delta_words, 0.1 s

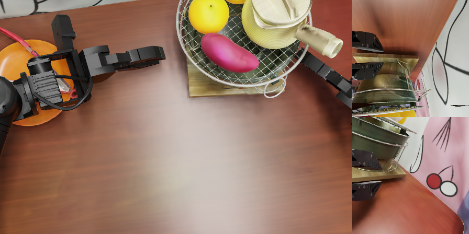R 280 857 289, -56 44 70, 60 80 -3, 28. L -43 851 290, 80 51 31, 52 -85 5, 25. Camera 920, 0 98 18, 100 0 0

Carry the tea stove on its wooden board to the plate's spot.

R away 2 tipleft 1 open 1 L right 1 down 3 away 4 tipnear 1 open 2
